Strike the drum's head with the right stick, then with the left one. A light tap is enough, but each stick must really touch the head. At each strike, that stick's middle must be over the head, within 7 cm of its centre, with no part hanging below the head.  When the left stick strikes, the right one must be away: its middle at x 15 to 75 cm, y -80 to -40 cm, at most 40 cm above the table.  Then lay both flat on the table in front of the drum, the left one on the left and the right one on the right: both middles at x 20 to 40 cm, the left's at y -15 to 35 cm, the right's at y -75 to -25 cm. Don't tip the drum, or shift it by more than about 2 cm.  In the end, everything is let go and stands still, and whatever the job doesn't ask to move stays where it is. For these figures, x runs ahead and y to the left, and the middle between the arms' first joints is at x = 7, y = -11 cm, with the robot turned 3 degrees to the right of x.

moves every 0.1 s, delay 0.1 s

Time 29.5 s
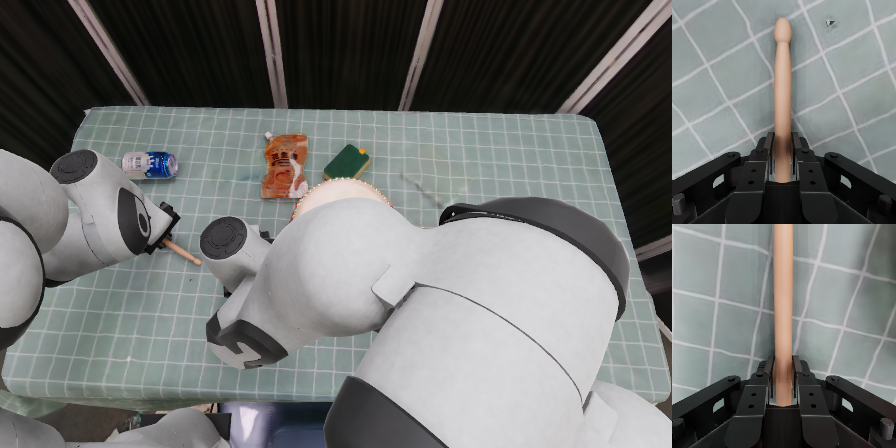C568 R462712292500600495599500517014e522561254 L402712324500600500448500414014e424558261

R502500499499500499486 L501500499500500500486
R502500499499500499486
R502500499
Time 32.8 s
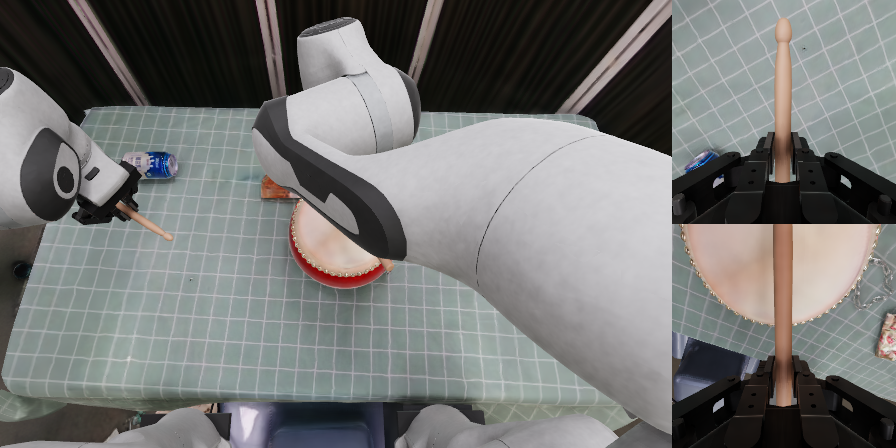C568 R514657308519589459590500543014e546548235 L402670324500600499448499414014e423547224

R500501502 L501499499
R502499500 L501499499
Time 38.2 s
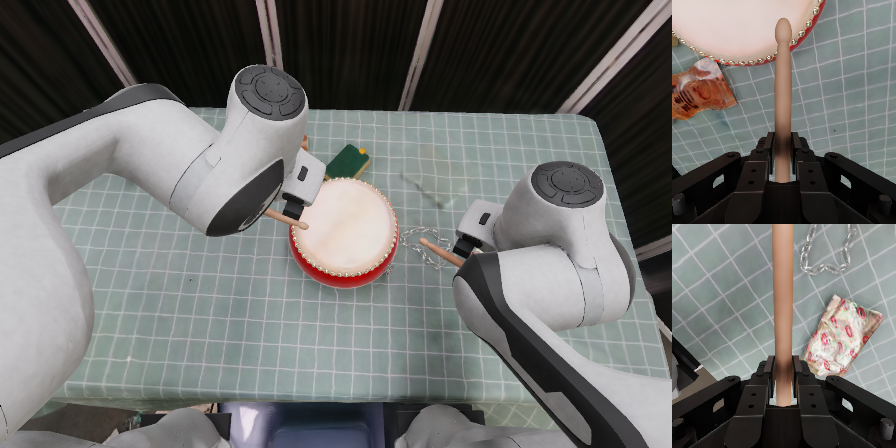C568 R572676291513599492555499583014e563552194 L467657322475596509471501404014e434547219

R504569500 L587514512500487511490
R505567500497501498490 L586515513500487511490
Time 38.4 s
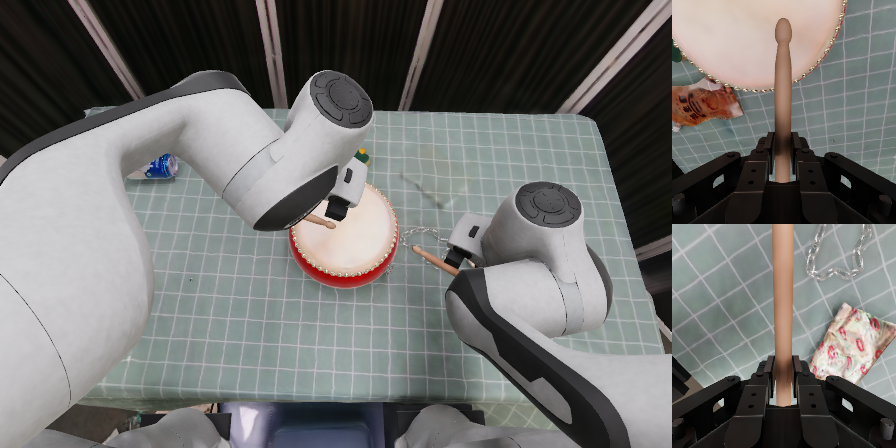C568 R572685290513599493554499584014e563549203 L480657322469595509475501403014e437548226

R506560500497501498490 L569528513500489509490
R506553501498501498490 L552540513500491507490
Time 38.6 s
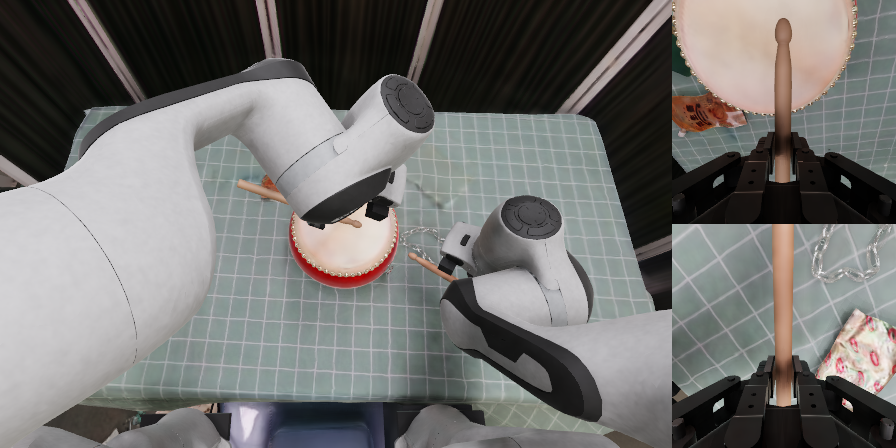C568 R571695290513599493554499584014e561547216 L492658322464593509480501402014e442549235

R507535502 L529551512499494504490
R508519505 L512554510498495503490
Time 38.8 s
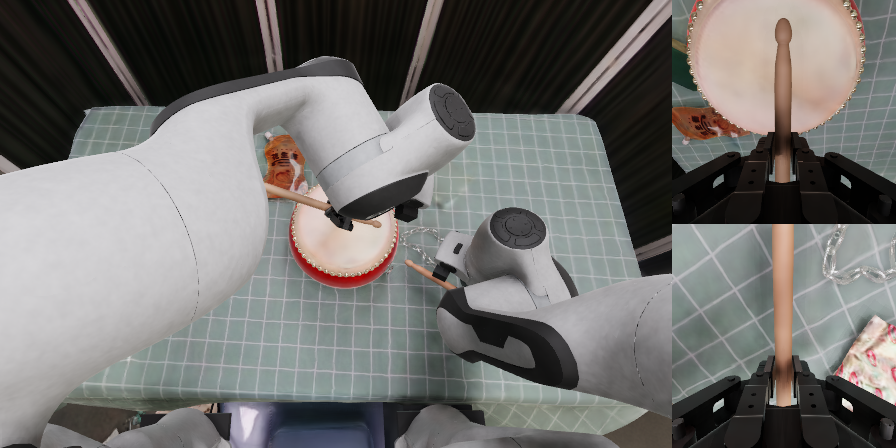C568 R571703289513599491554500584014e560547228 L500663323462592508483502402014e446552243

R508506508 L504539509498496502490
R506499509 L503524508500497501490
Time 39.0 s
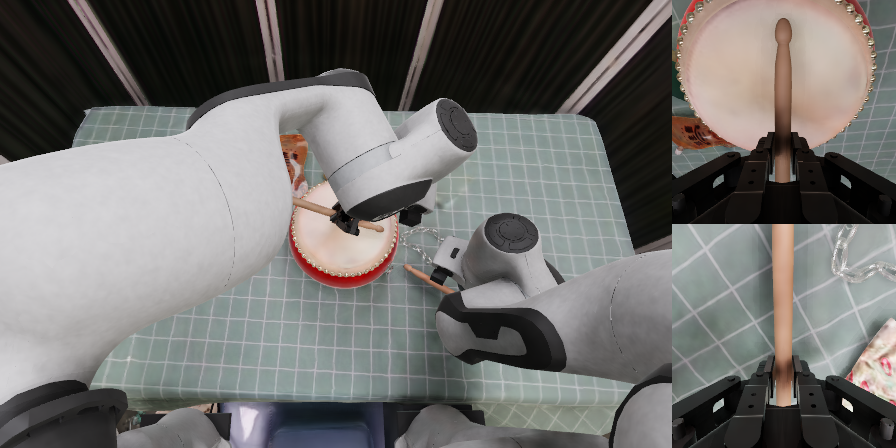C568 R572707288513599490554502584014e560548235 L502672323460592506484499401014e448555249

R505496508 L503511508
R504497506 L504508507
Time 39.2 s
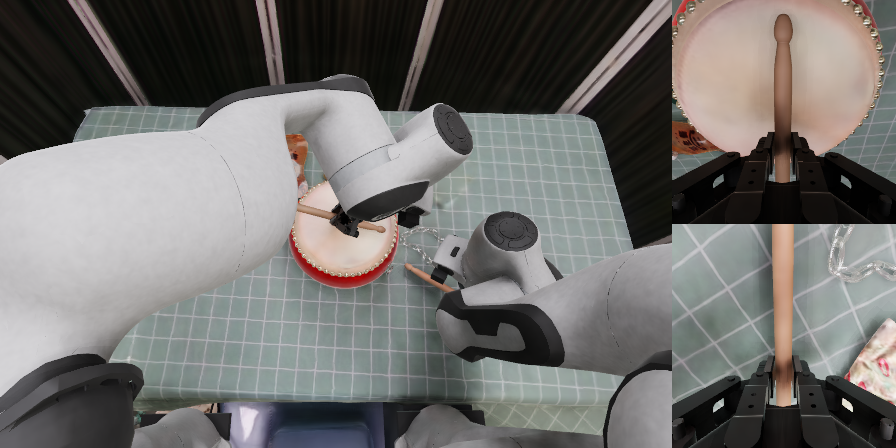C568 R572706289513599490554501584014e559548235 L502673323460591505485499401014e449556250

R504497505 L503507506
R503498503 L503507506
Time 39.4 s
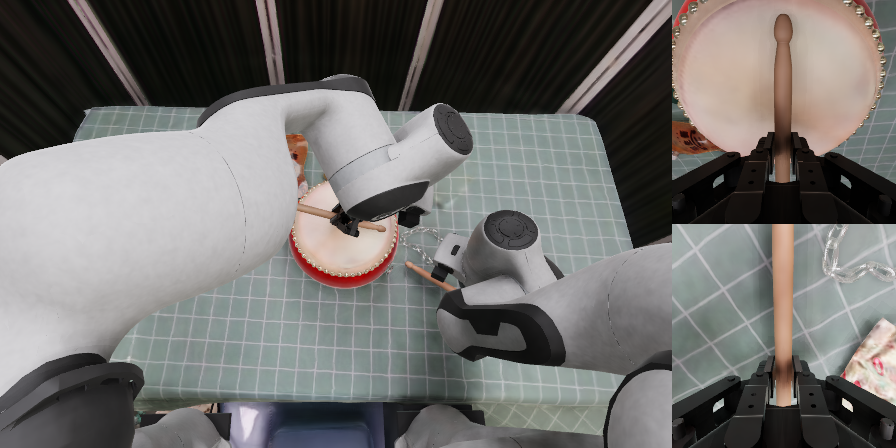C568 R573706290514599491554500584014e560548235 L502673323460591506485499401014e449556250

R502499501 L503490505500498499490
L503472504499498498490
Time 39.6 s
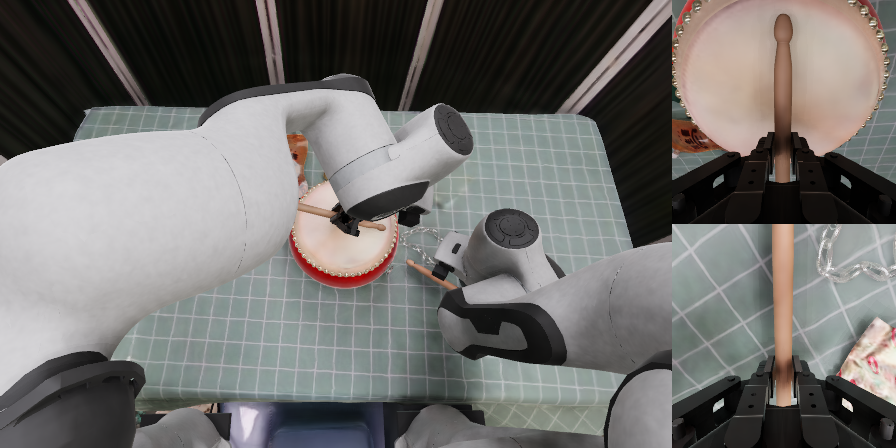C568 R573706291514599491555500584014e560548235 L502673324460591506486500401014e449556251

L497460484499498495490
L491453463498498492490
